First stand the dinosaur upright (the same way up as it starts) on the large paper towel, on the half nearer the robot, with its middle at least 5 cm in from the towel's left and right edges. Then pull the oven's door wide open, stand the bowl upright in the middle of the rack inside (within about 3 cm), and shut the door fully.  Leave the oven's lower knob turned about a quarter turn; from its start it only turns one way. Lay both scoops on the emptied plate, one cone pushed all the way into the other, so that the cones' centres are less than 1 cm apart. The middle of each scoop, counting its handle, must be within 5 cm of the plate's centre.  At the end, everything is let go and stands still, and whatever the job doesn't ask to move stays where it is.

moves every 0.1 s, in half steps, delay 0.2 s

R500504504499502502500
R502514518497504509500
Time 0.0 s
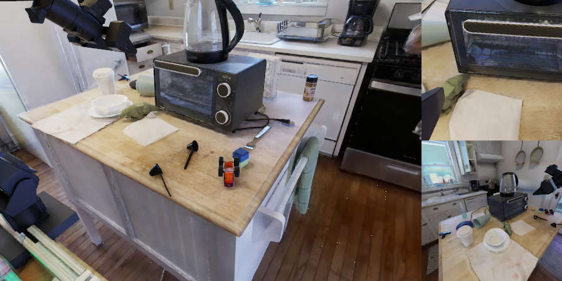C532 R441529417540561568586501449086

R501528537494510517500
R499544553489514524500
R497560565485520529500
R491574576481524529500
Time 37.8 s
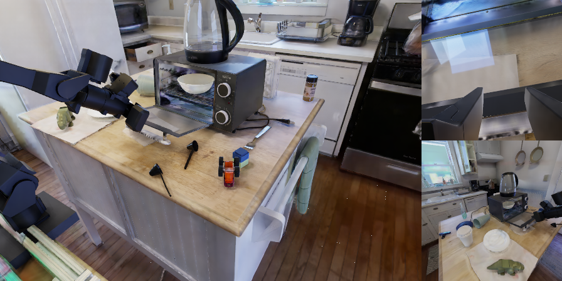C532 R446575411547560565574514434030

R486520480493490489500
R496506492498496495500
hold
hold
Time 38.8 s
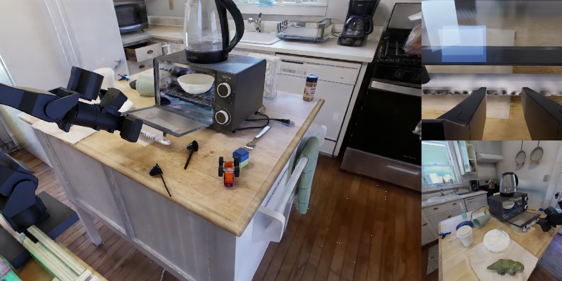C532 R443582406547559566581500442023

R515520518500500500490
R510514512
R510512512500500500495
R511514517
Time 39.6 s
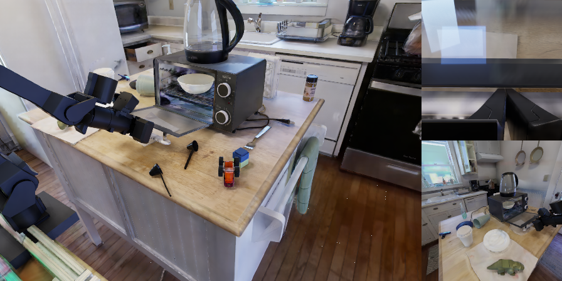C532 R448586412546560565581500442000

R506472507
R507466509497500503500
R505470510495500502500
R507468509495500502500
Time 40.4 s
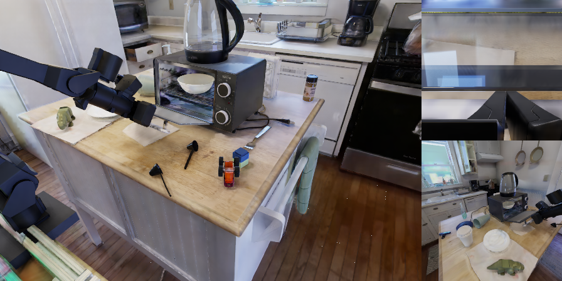C532 R450576414544567560581500441000

R508474512
R510474514497500503500
R510476512494500504500
R510474514494500504500
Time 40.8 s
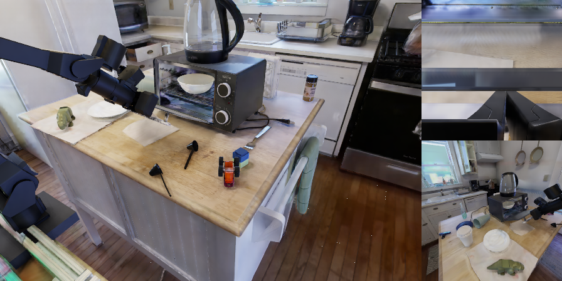C532 R451571417542569558581500441000

R510476514494500504500
R510478514
R512478515497500503500
R511478517494500504500
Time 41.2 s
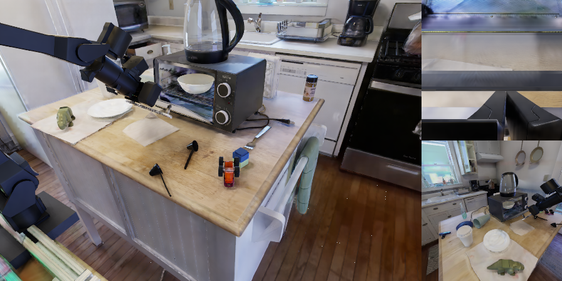C532 R453567419540573555581500441000

R511476517494500504500
R512480515494500504500
R513480518
R513480518497500503500
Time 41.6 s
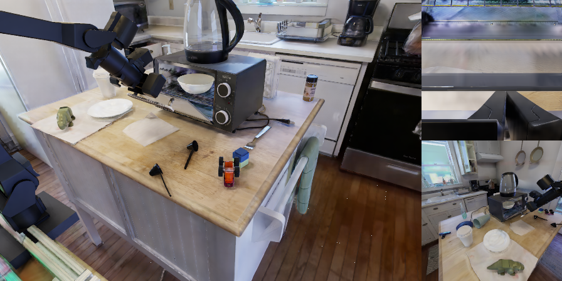C532 R455562422538576553581500441000

R512480519
R512480519497500503500
R512482519
R512480519
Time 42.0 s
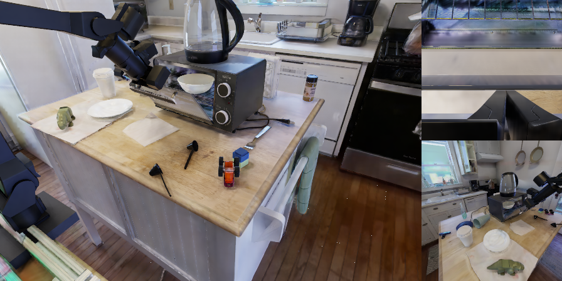C532 R458559426537578551581500441000

R514482520
R514482520
R514484520
R514482520
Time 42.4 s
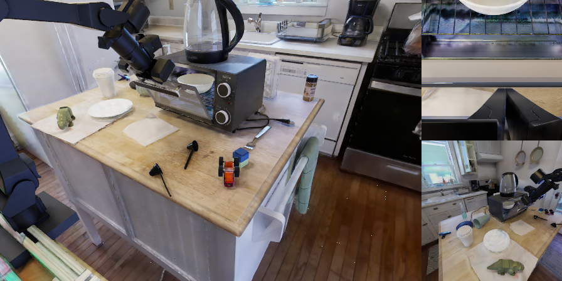C532 R460556430536579550581500441000

R514484520
R514486520
R515484523
R515484523
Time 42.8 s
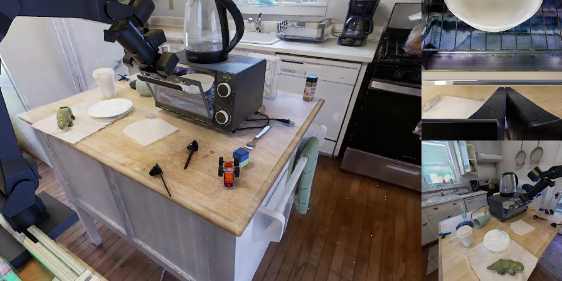C532 R463553433536579550581500441000

R515488523
R518488521
R516490521
R515492523
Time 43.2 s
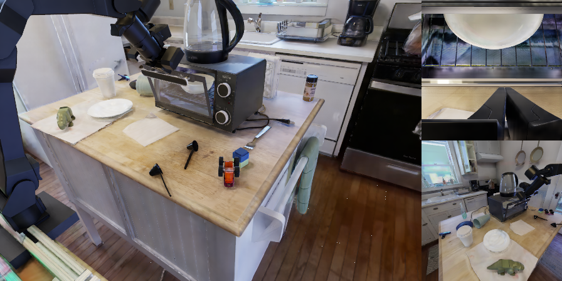C532 R466550438536579550581500441000

R517492523
R515492523
R505484510
R497478497
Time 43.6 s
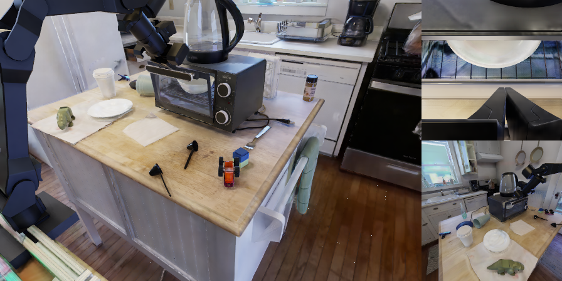C532 R470548443536579550581500441000

R496482494
R493486489
R488486487503500499500
R490486486
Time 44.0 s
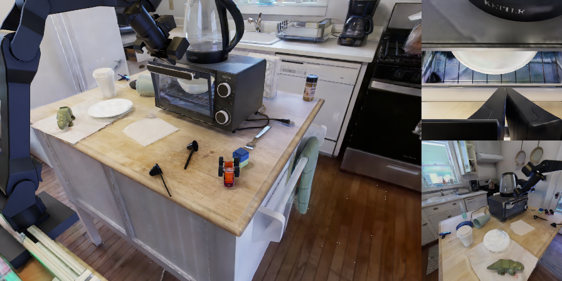C532 R469545443536579550581500441000

R489494483506500496500
R484500479509500493500
R482504479512500492500
R486508480514500490500
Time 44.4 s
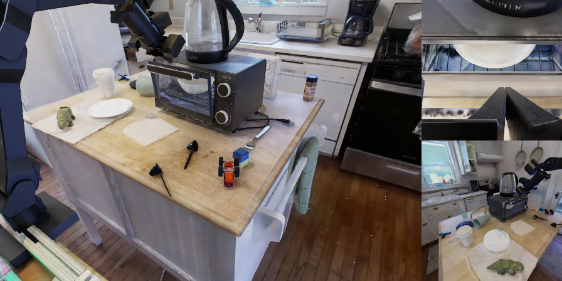C532 R467543439538576553581500442000

R488514481515500488500
R492512488509500493500
R497516497509500493500
R502522501514500492500
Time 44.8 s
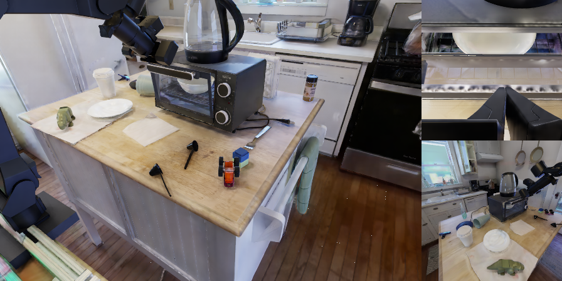C532 R464544436542568559581500442000

R502528501514500490500
R507514509509500493500
R512504519506500496500
R511502517
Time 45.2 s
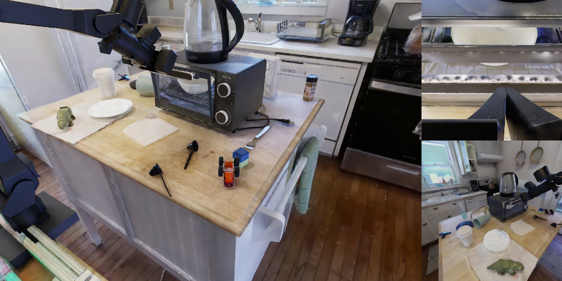C532 R464548436546561565581500442000

R513500518
R514496520
R516496521
R516500521
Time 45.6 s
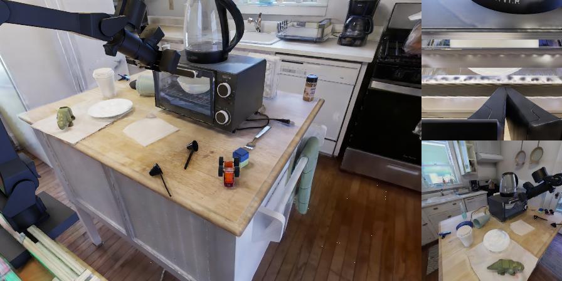C532 R467548439547559566581500442000

R516504521
R508504514
R502502505
hold
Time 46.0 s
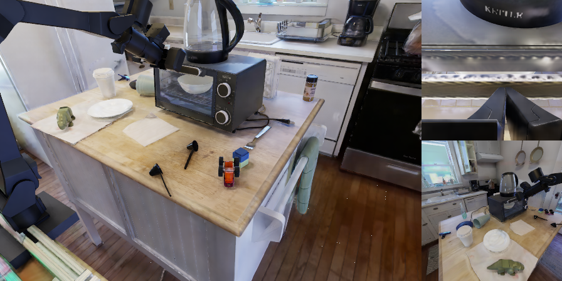C532 R469548443547559566581500442000

hold
R496498494
R490488486
R491488484
R489486483500500500517
R488486481500500500517
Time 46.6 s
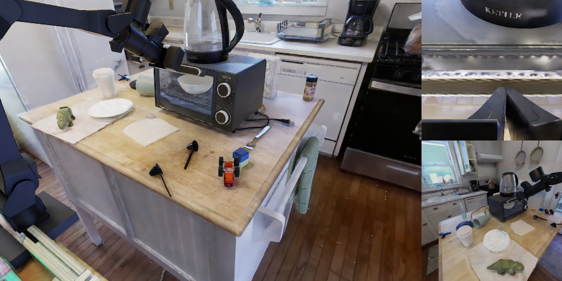C532 R469547442547559566581500442000

R488488485500500500512
R488488485500500500514
R485484482500500500516
R489488483500500500507
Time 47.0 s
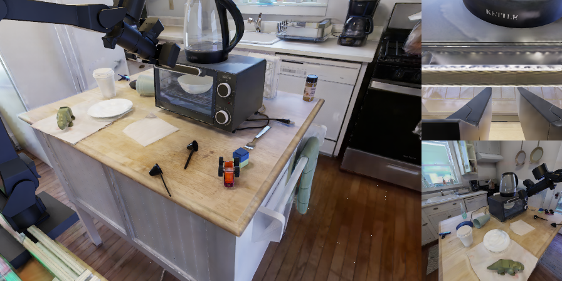C532 R466544439547559566581501442022

R489488483498502499514
R487486482500500500517
R489488483500500500508
R495494492
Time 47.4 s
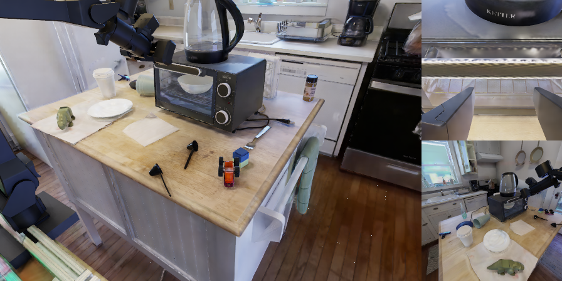C532 R464541435547559566581500442047

hold
hold
hold
hold
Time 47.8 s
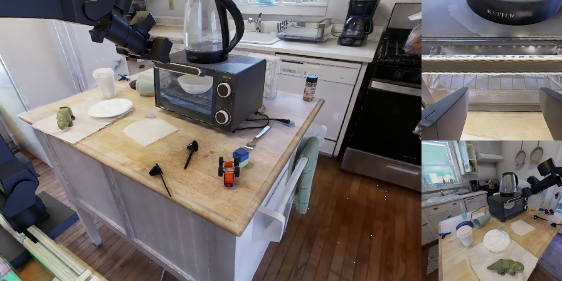C532 R463540434547559566581500442050

R506506500
R518516498498496495500
R536532496493492485500
R552548492489488479500
R565556486489486472500
R573564476487484467500
R572570467484484464500
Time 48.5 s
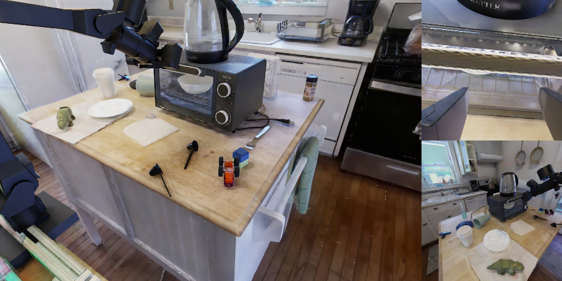C532 R471546432550556566584489447050

R572574456482484461500
R566572448480484461500
R558568443480486461500
R548562441480486463500
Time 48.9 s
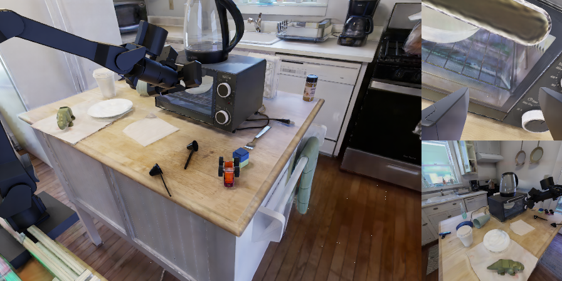C532 R485560424556551566583462459050

R536554443481488465500
R528544448483490470500
R517532461489494479500
R508518478493496489500
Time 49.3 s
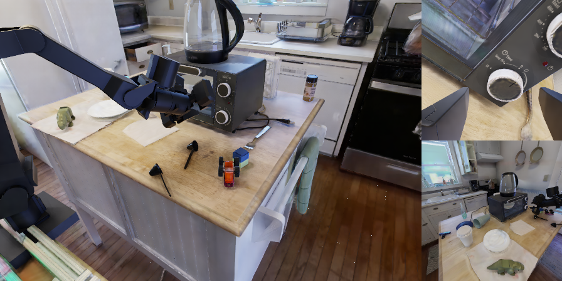C532 R495571412561545565574438473050

R503506493
hold
hold
hold
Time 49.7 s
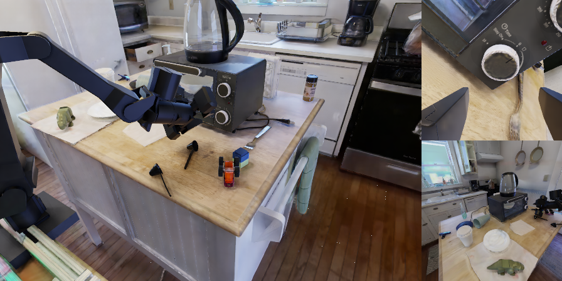C532 R496574408563543565570432478050

hold
R505506508
R514508514
R518510520
R519510518
R516512519500500500506
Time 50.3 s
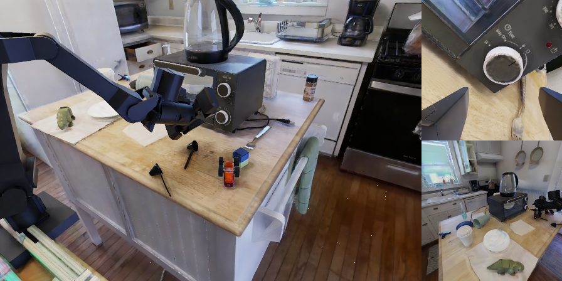C532 R498576410562543565570432478050

R516510519500500500506
R519510518500500500506
R519510518
R519510518
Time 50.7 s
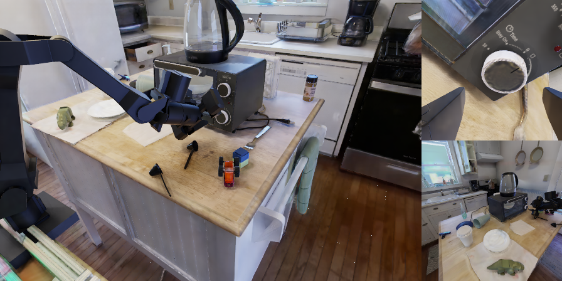C532 R501578414562543565570432478056

R517508517
R515510516
R513508516
R511504511
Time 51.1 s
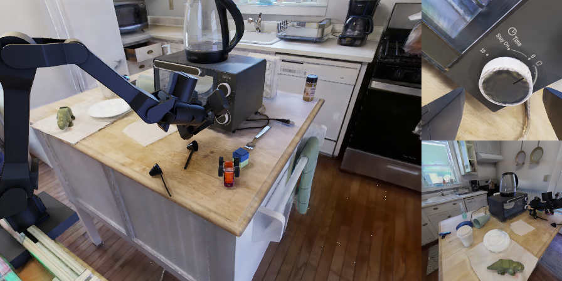C532 R505580417562543565570432478056

R506502507
R503502503501500498495
R502502501501500498495
R500502500500502500492
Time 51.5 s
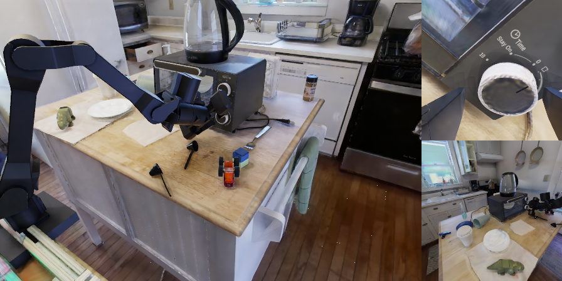C532 R506582419562543565570432478056

R500500500500500500492
R500500500500500500492
R500498500500500500492
R497500501499500502495
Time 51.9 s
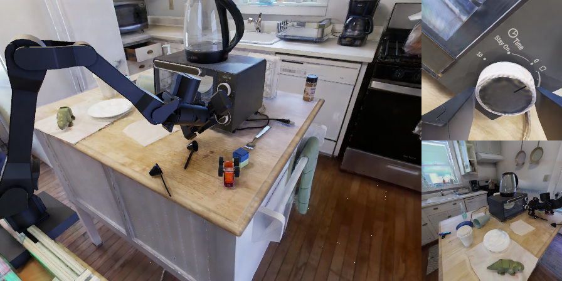C532 R507581419563542565569431477041

R500502500499500502495
R500502500519510518492
R500498500535522537495
R499498502545528546495
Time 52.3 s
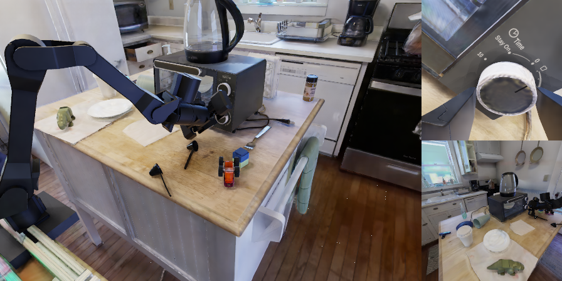C532 R507582419563543565570433476040

R501498503545528546495
R500500500545528546506
R501500498545530546500
R501502498545528546500
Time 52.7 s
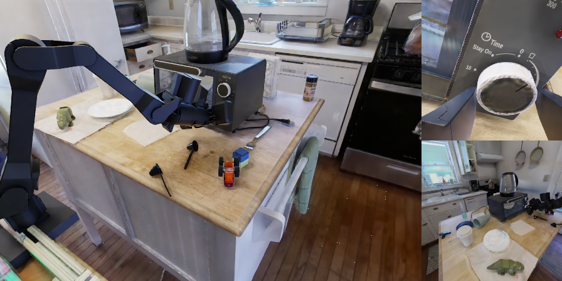C532 R506582419562542566578473444040

R503500499545528546500
R501502498544528548500
R500500500544528548500
R503500499543530546500
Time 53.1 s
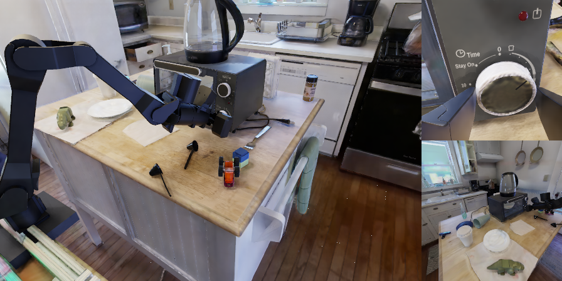C532 R506582419562542566569511429040

R503498499543530546500
R503500499545528546500
R504500500545530546500
R503502499526518527515
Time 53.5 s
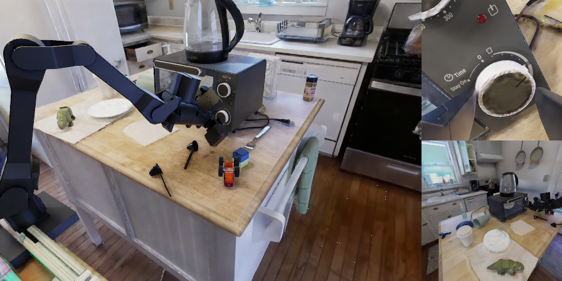C532 R505582420562542567539557428040

R504502500507506509516
R503504499498500499511
hold
hold
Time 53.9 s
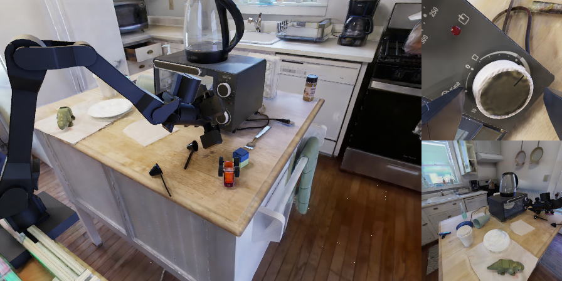C532 R506583420562542566526569432056

hold
hold
R494494493
R488490485
R483488483498500499500
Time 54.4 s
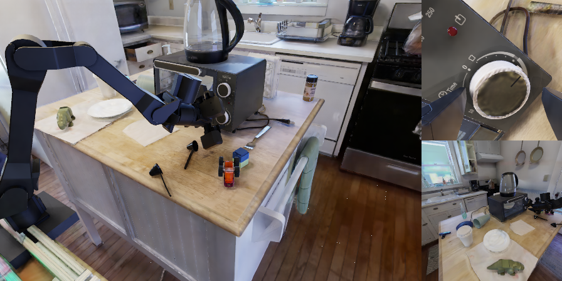C532 R505583419562542566526569432055

R482488485497498497500
R481488487493494491500
R481488489488492487500
R483484487486492486500
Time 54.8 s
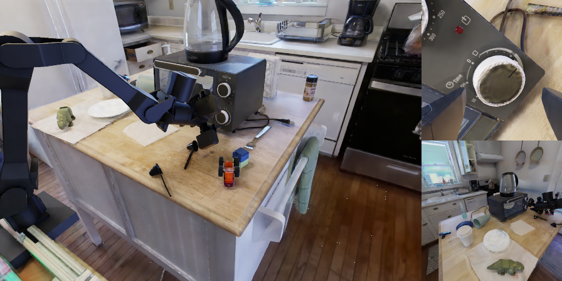C532 R502580416563542566527567431055

R481484487486490486500
R481484487486490486500
R483484487487490484500
R481486489487492484500
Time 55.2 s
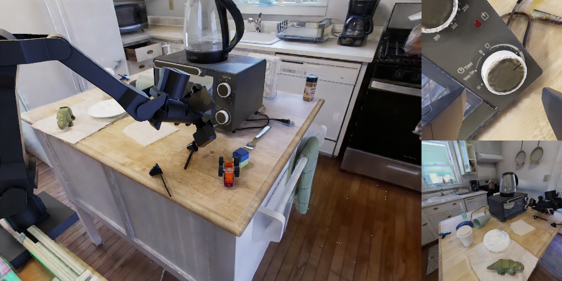C532 R499577414562542566537558427055

R481486489486492486500
R481486489486492486500
R483484487486492486500
R481486489486490486500
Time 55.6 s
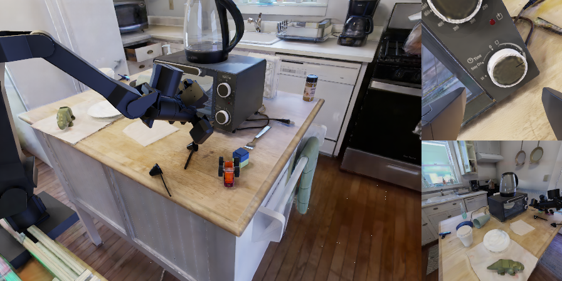C532 R496574411562542566547546425055

R483484487487490484500
R483484487487492484500
R481486487486492486500
R488490491490494492500
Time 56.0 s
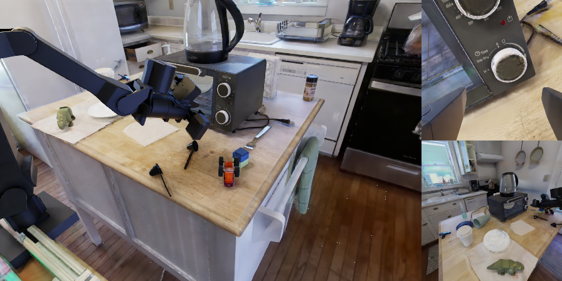C532 R492571408562542566556534425055

R494498498
hold
hold
hold
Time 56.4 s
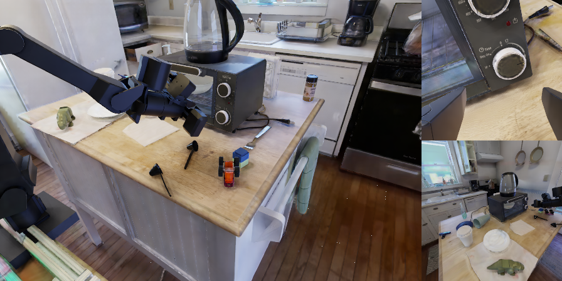C532 R490569407562543565561526425055

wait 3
R503504499498500499500
R501514496489498500500
R502522490477496498500
R502534484467494498500
R500542477458490499500
R498546471452486503500
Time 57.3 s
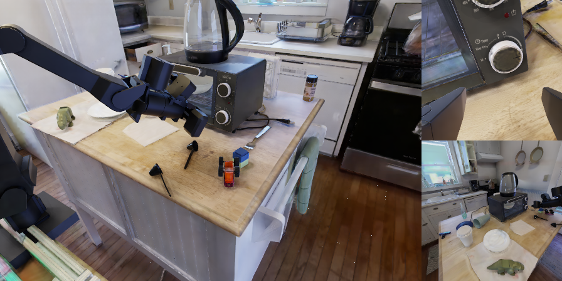C532 R491572406561549562562519424055

R491546467447482504500
R484546462445478505500
R480542456442472506500
R476538455443470509500
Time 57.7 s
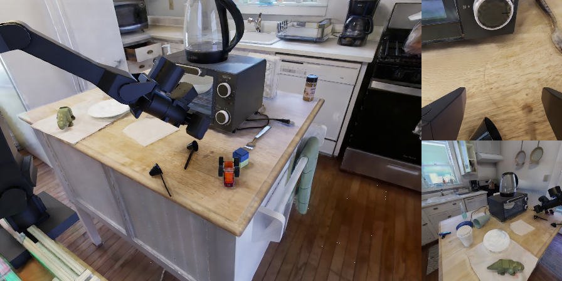C532 R489580400554569549571495429055

R474532456449468511500
R471524457455468511500
R472516462462468511500
R475512465468474512500
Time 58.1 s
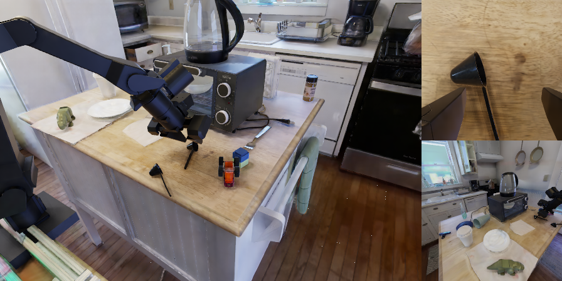C532 R484587391540587530585478452055

R482508474475480510500
R488504485485488505500
R496502494495494502500
hold
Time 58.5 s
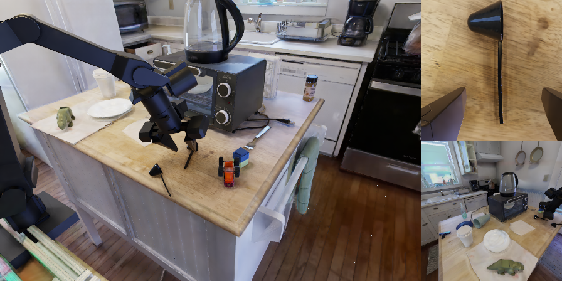C532 R480589385529594518593477472055

hold
hold
hold
R503508503500500500495
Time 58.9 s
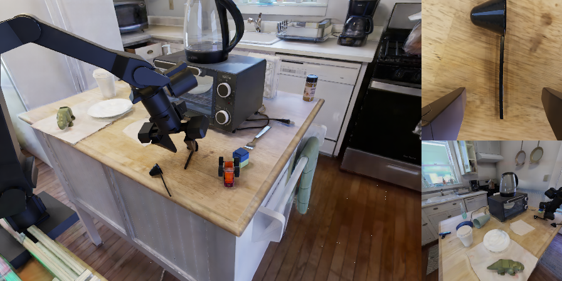C532 R480589385528594517593477473055

R506512507500500500495
R505518508500500500490
R506518507500500500490
R507522505500500500490
R507522505500500500490
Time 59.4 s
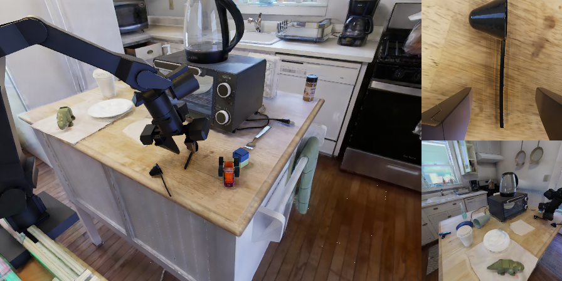C532 R481592386528594517594477473040

R505520504498500499490
R505518504500500500495
R504514501
R503510499
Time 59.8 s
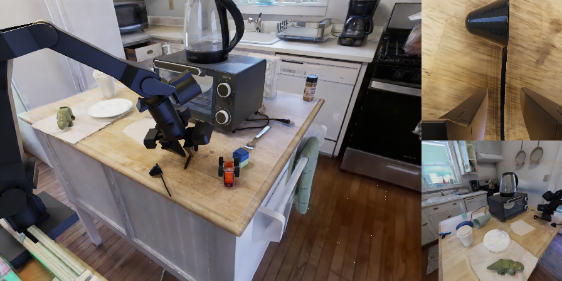C532 R482596387529594517594476474023

R500506500500500500492
R500502500498500499490
R500500500500500500495
R500502500499500502495
